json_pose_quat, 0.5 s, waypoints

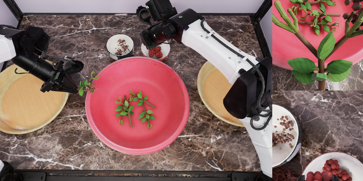R 511 -32 105, 48 33 -81, 56 -83 -1, 32. L 287 216 112, -24 -67 -71, -96 4 28, 6. Camera -2 2 706, 44 1 -90, 1 -100 -1
{"right": {"position": [0.511, -0.032, 0.105], "rotation": [0.092, -0.911, -0.277, -0.290], "gripper": 0.032}, "left": {"position": [0.287, 0.216, 0.112], "rotation": [0.351, 0.674, -0.632, 0.154], "gripper": 0.006}}

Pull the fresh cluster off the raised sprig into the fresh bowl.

{"right": {"position": [0.502, -0.040, 0.083], "rotation": [0.075, -0.924, -0.275, -0.254], "gripper": 0.031}, "left": {"position": [0.290, 0.218, 0.116], "rotation": [0.355, 0.683, -0.619, 0.157], "gripper": 0.000}}
